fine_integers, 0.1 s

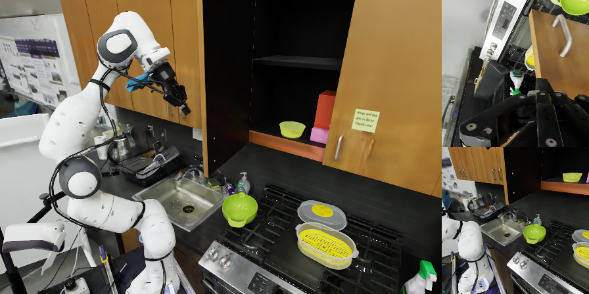R 169 17 899, 36 -40 -84, 76 65 1, 1. Camera -210 -722 1145, 52 74 -42, 82 -58 0
16933,1707,89905,10944,23668,-3014,55

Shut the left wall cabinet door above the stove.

20279,1740,89318,11269,23716,-3209,0
